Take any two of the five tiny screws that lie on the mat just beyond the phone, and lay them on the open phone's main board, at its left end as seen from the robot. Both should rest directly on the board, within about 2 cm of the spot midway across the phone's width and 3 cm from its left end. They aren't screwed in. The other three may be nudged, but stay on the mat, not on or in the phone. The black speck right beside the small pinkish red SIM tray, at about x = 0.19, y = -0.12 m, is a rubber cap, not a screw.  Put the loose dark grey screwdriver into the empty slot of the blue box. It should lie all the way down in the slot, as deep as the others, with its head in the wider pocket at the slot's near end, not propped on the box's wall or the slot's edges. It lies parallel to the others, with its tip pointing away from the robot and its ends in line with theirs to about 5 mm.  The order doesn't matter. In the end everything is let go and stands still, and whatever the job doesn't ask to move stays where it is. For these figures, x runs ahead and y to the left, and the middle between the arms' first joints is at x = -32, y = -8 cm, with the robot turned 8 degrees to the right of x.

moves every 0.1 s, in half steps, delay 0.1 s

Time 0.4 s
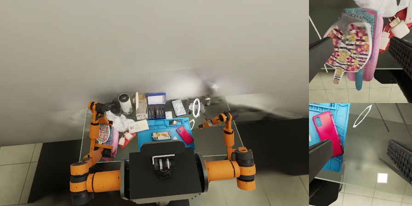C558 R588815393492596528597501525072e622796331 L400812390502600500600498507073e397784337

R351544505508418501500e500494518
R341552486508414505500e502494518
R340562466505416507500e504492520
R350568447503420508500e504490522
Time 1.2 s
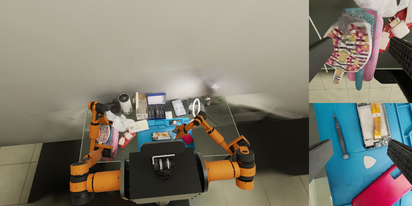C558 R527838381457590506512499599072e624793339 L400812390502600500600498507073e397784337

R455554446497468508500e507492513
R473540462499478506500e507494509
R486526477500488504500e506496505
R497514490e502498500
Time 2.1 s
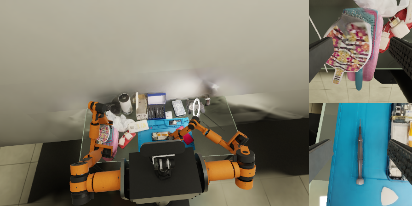C558 R516850369451587492484499599072e625790343 L400812390502600500600498507073e397784337

hold
hold
R500506498500500500460
R502508500500500500460
R502508500500500500462
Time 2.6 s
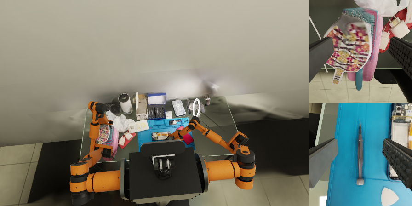C558 R515850369450587492484499599052e625790342 L400812390502600500600498507073e397784337

R502508500500500500482
R502508500e491512485
R502506500e489512485
R500506500
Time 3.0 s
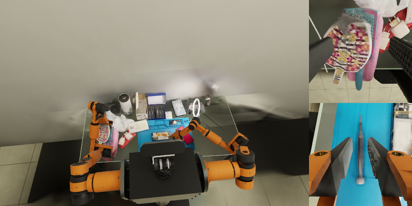C558 R516852369451587492484500599022e625791340 L400812390502600500600498507073e397784337

R500504500
R500504500
R502504500
R502504500
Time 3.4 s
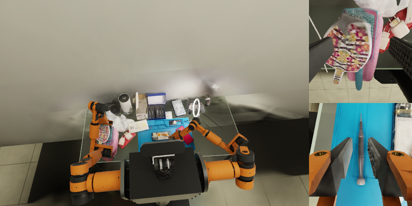C558 R516853369451587492484500599022e625792340 L400812390502600500600498507073e397784337

R500504500
R500504500
R502506500
R502506500
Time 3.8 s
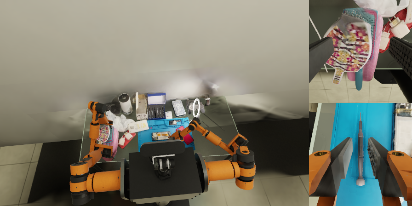C558 R516853369450586492484500599022e625792339 L400812390502600500600498507073e397784337

R502504500e493506491
R502504500e493508491
hold
hold
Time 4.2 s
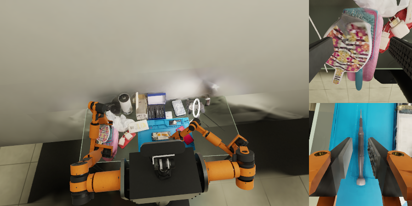C558 R517855369450587492484500599022e624793338 L400812390502600500600498507073e397784337

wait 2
R498506502
R498512504
R500512502
R500510500
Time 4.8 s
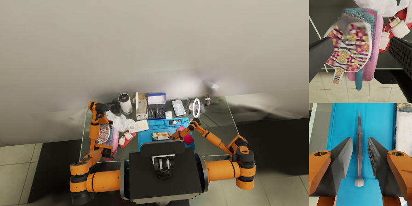C558 R517856370450586492484500599022e624794338 L400812390502600500600498507073e397784337

R500506500
R500504500
R500502500500500500493
R500500500500500500493
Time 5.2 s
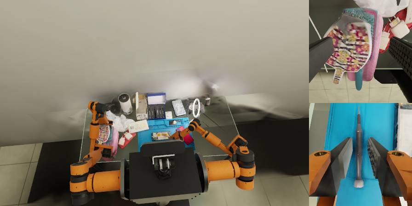C558 R517857370450586492484500599022e624794337 L400812390502600500600498507073e397784337

R500500500500500500488
R498500500500500500490
R500500500500500500492
R500500500500500500494
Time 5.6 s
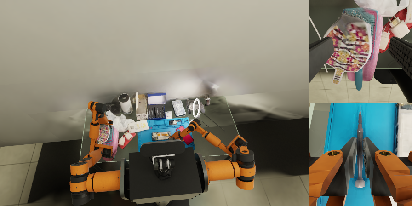C558 R517857370450586492484500599009e624794337 L400812390502600500600498507073e397784337

R500500500500500500495
R500500500500500500495
R500492500
R500484500
R500478500
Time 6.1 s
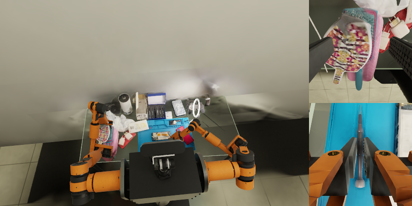C558 R517857369451587492484500599009e624794337 L400812390502600500600498507073e397784337

R500474500
R500472500
R500472502
R500478502
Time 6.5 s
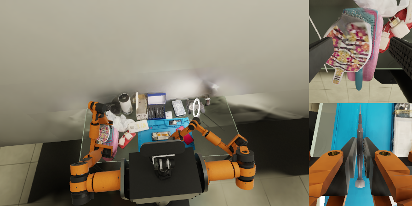C558 R516852369451587492484500599009e624793339 L400812390502600500600498507073e397784337

R500490500
hold
hold
hold
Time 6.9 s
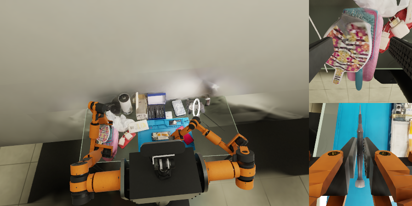C558 R516850369451587492484500599009e624792340 L400812390502600500600498507073e397784337

R497500510500504500492e496500504
R491500539502512498492e483500509
R481498577504524498492e467500515
R472494610504536498492e452500520
R472492636506546499492e440498525
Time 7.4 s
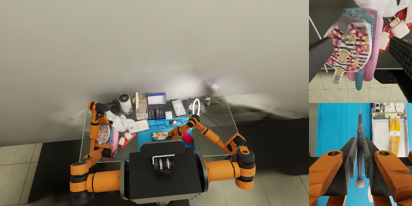C558 R514849381451587500498499600009e619792342 L400812390502600500600498507073e397784337

R469486652506556499492e427496528
R470484658504560500492e417492529
R472480656504562502492e409488528
R477480649502566504492e403482526
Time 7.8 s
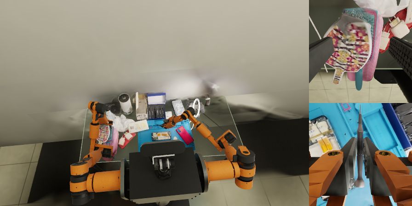C558 R509847410456587520535496593009e605791347 L400812390502600500600498507073e397784337

R478482633502566504492e400478523
R482488613500564504492e398472519
R480492589498560504492e398468513
R476496566498554504492e401464509
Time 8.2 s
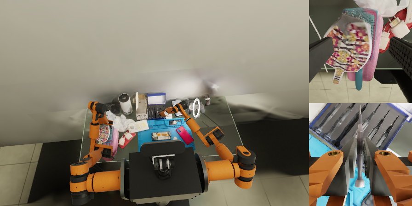C558 R505845442472587542581498558009e582786352 L400812390502600500600498507073e397784337

R470502542498548502492e407464502
R470504523498542502492e414462498
R467506509500536500492e422464493
R466506499500530500492e432466492
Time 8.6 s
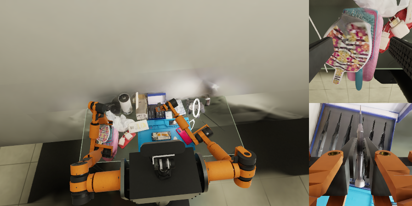C558 R500846451487587548597501525009e562778353 L400812390502600500600498507073e397784337

R467504491500522500492e443470491
R473504488500516500492e455476490
R477502488500510500492e467482491
R487502493e482490496
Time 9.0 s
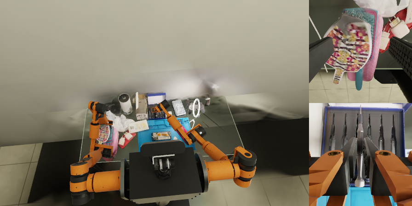C558 R494847449495587549600501508009e551772351 L400812390502600500600498507073e397784337

R494500497e494496499
hold
hold
hold
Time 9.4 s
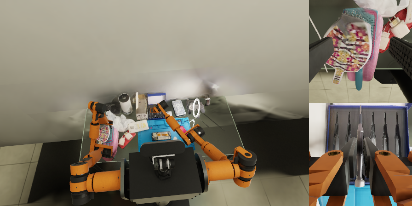C558 R493847449496587549600501507009e549771351 L400812390502600500600498507073e397784337

hold
R500506500e498498500
R502518502e498496502
R502520504e498496504
R500510502e498496502
hold
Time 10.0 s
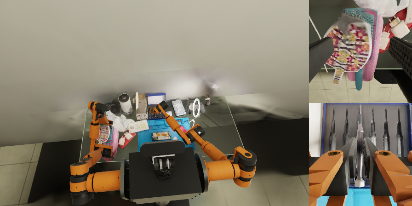C558 R493850449496587549600501507009e549771351 L400812390502600500600498507073e397784337

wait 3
R500502500
R500504500
R500504498
R500504500
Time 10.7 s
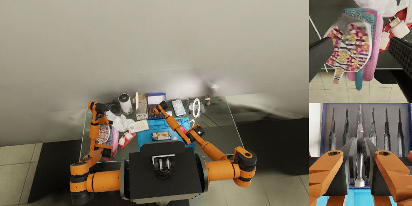C558 R493850449496587549600501507009e549770351 L400812390502600500600498507073e397784337

R500506500
R498506498
R498504500
R498504500
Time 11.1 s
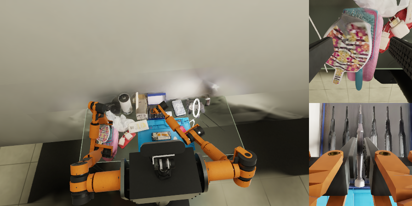C558 R493851449496587549600501507009e549770351 L400812390502600500600498507073e397784337

hold
R500504500
R502506500
R502504500
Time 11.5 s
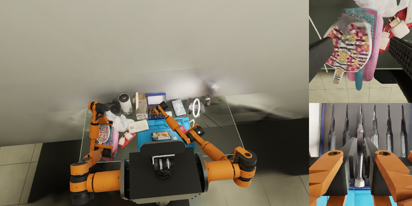C558 R493852449495587549600501507009e548770351 L400812390502600500600498507073e397784337

hold
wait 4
R500502500500500500514
R500502500500500500512
R500500500500500500510
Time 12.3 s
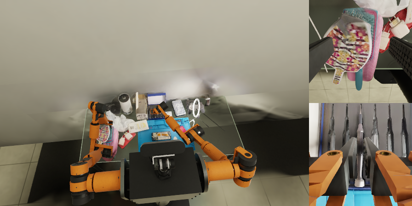C558 R493853449495587549600501507014e548770351 L400812390502600500600498507073e397784337

hold
hold
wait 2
R500492500
R500484500
